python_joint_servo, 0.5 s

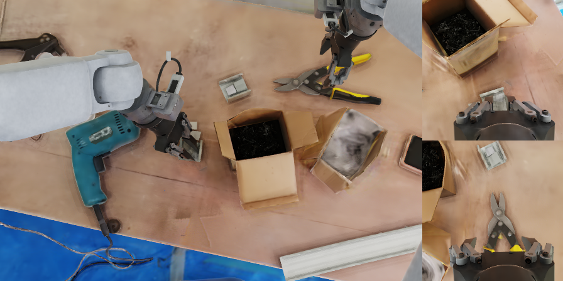R joints -129 -62 50 65 64 -4 -55, 567 -319 81, 1 12 -99, 100 -10 0, 82. L joints -33 -68 100 -82 -48 4 42, 422 -27 15, -21 -41 -89, -88 47 0, 22. Camera 117 -39 992, 32 -3 -95, -8 -100 0
right.servo_j([-2.245, -1.074, 0.881, 1.143, 1.123, -0.078, -0.968])
right.gripper.move(0.082)
left.servo_j([-0.579, -1.184, 1.746, -1.438, -0.840, 0.062, 0.740])
left.gripper.move(0.022)

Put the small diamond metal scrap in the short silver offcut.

left.servo_j([-0.571, -1.189, 1.746, -1.430, -0.838, 0.060, 0.737])
left.gripper.move(0.018)
